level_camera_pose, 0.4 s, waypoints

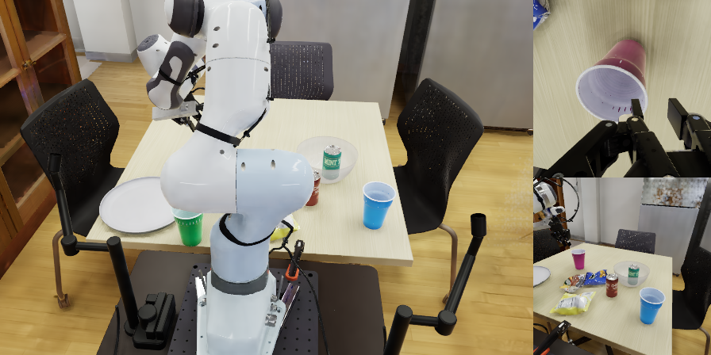R -219 756 1287, 28 92 29, -96 26 12, 30. Camera 919, 0 60 80, 100 0 0
R445689572528592529404526512030

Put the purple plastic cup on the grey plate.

R446688574531590530405528513030
